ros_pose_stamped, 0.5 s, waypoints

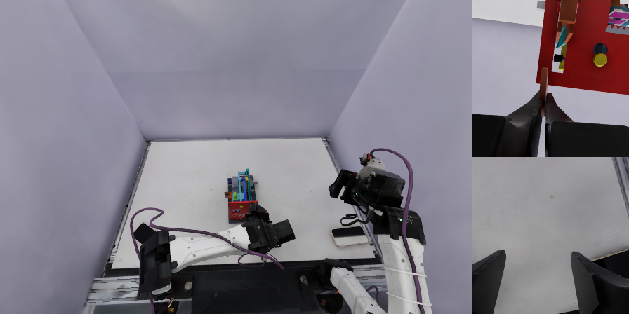R 247 -348 282, 78 -12 -61, -26 -96 -14, 68. L 227 -45 203, 69 -5 -72, -1 100 -7, 5. Camera -55 41 878, 62 -2 -79, -4 -100 0
right_pose: {position: {x: 0.2473, y: -0.3484, z: 0.2816}, orientation: {x: -0.885, y: 0.148, z: -0.442, w: 0.005}}
right_gripper: {position: 0.0684}
left_pose: {position: {x: 0.2274, y: -0.0452, z: 0.2026}, orientation: {x: -0.016, y: 0.928, z: -0.033, w: 0.372}}
left_gripper: {position: 0.0050}

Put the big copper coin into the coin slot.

right_pose: {position: {x: 0.2395, y: -0.3559, z: 0.3233}, orientation: {x: -0.821, y: 0.086, z: -0.561, w: -0.058}}
right_gripper: {position: 0.0678}
left_pose: {position: {x: 0.2264, y: -0.0347, z: 0.1854}, orientation: {x: 0.009, y: 0.924, z: 0.004, w: 0.383}}
left_gripper: {position: 0.0000}
